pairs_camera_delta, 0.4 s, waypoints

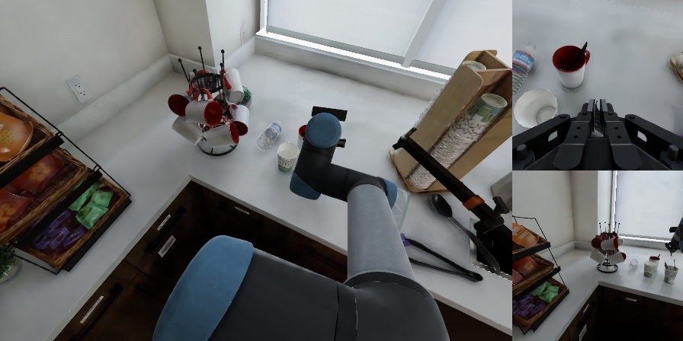R 226 -95 789, 28 -2 96, 94 21 -27, 7. Camera 817, 0 -60 -80

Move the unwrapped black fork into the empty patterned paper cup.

position x=+3 y=-46 z=-64 rotation rx=+0.3 ry=+0.3 rz=-0.1 grip=-7
